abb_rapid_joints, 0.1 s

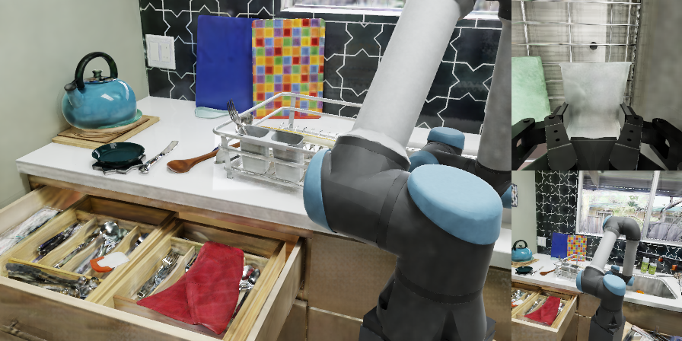R joints -260 -49 131 -168 -89 72, 212 -381 91, 1 8 -100, -47 88 6, 54. Camera -221 538 749, 68 -60 -43, -66 -75 0
MoveAbsJ [-259.6,-48.6,131.3,-168.5,-88.7,72.3], vmax, fine, tool0;
g_MoveTo 53.7;

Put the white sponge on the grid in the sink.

MoveAbsJ [-259.7,-41.8,129.8,-174.0,-88.0,72.3], vmax, fine, tool0;
g_MoveTo 75.5;
